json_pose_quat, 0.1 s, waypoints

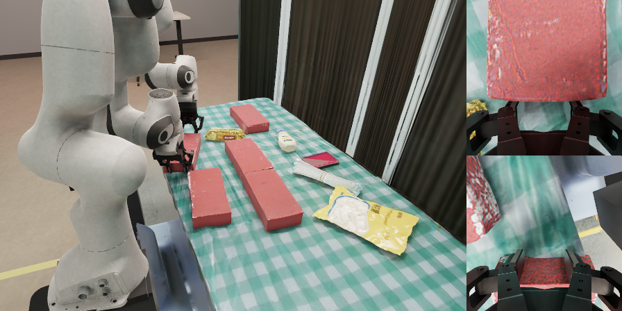R 224 124 27, 9 22 -97, -93 38 0, 45. L 325 360 26, -9 -24 -97, -93 38 0, 45. Camera 98 -792 654, 30 79 -53, 94 -35 0
{"right": {"position": [0.224, 0.124, 0.027], "rotation": [0.100, -0.554, 0.824, 0.066], "gripper": 0.045}, "left": {"position": [0.325, 0.360, 0.026], "rotation": [0.106, 0.553, -0.823, 0.074], "gripper": 0.045}}

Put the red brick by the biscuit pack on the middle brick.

{"right": {"position": [0.219, 0.137, 0.078], "rotation": [0.106, -0.550, 0.825, 0.072]}, "left": {"position": [0.299, 0.348, 0.066], "rotation": [0.111, 0.549, -0.825, 0.073]}}
